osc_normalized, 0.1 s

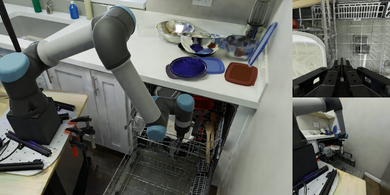R 680 92 -244, 2 6 -100, -27 -96 -7, 1. Camera 583 -659 654, -8 77 -64, 99 12 1

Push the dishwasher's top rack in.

[-0.018, -0.070, 0.057, 0.000, 0.000, 0.000, 1.00]
